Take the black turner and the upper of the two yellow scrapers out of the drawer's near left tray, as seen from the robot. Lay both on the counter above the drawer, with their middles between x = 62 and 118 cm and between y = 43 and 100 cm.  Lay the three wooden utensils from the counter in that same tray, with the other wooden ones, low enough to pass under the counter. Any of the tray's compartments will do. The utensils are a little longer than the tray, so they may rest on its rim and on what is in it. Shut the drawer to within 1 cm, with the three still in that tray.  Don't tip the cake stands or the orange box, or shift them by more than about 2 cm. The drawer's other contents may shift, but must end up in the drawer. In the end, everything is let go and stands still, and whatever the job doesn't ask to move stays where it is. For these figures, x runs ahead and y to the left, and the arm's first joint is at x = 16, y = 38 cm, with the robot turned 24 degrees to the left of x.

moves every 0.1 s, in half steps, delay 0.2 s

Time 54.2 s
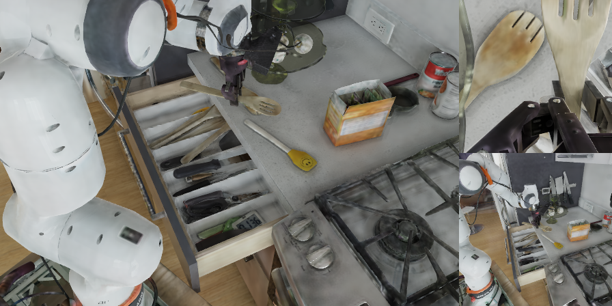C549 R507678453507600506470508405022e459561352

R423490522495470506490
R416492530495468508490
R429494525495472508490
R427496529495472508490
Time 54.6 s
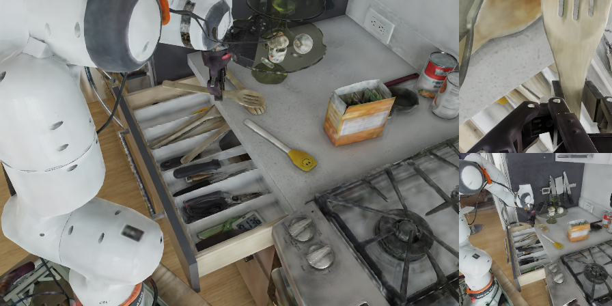C549 R497678457506600506483507402023e457561352

R424498532493470507490
R415498539493468509490
R426500533493472509490
R424500534493472509490
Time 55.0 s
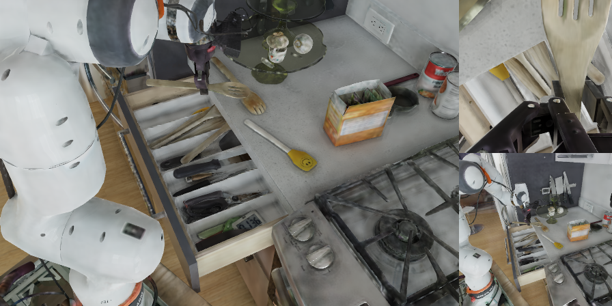C549 R486677463505600506496506400023e456561354

R424500536493470507490
R415498539493468507490
R428498533495472508490
R426498533493472507490
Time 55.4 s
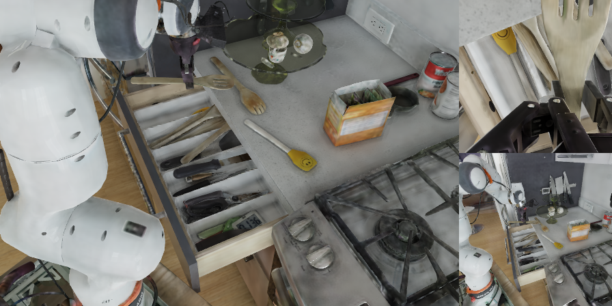C549 R476677469503600505509505401023e455563358

R426498535493470509490
R417498540493468509490
R430498533493472507490
R428510535493472507490
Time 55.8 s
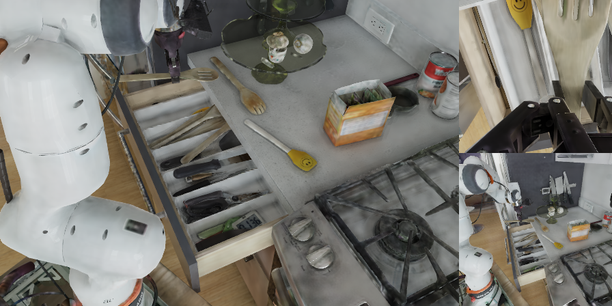C549 R465677475502600505521505402023e454564362

R426520535493470507490
R435522529493472507490
R447546525493476505490
R460564518493480505490
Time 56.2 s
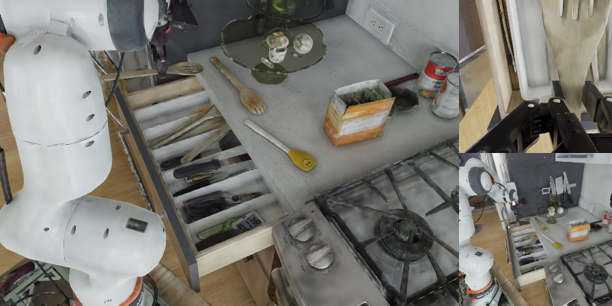C549 R455679481499600504533504406023e453567367

R472564513494484503490
R485574510496488504490
R493582509500492502490
R495590508500492502490
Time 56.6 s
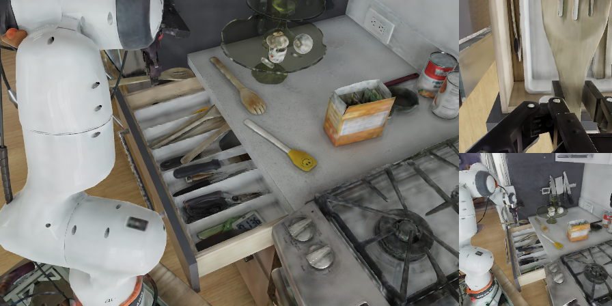C549 R449687483498600501539502408023e453571374

R498570504500494502490
R506558503
R514544505
R536530518502494498490
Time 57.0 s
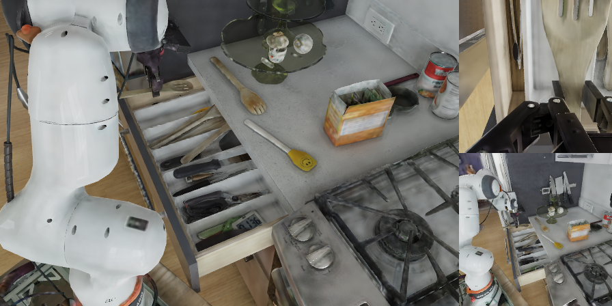C549 R448700484497600501540502409023e454576380

R557522528504494496490
R576514538504494496490
R588508543504496496490
R594506546502496496490
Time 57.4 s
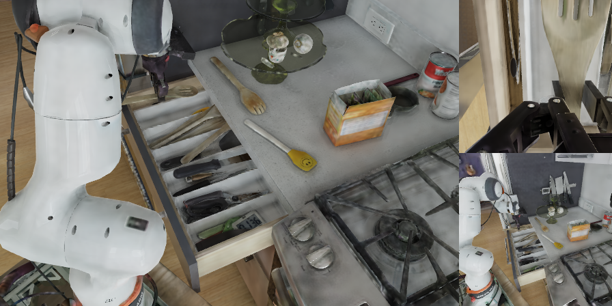C549 R453705486499600501541502409023e455579383

R567504535502494498490
R547510527503494494490
R532514517503494492490
R521530514508494481490
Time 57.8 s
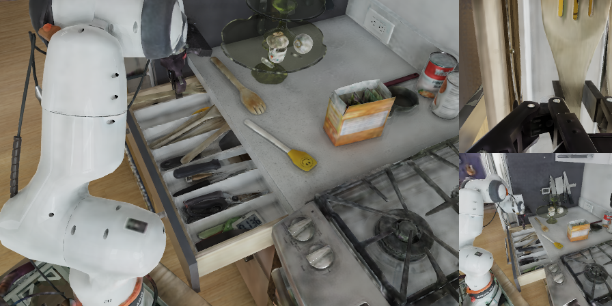C549 R465706491502600504540503408023e458582386

R517542512513496473490
R506540505510498477490
R496542496510500481490
R495536489508500485490
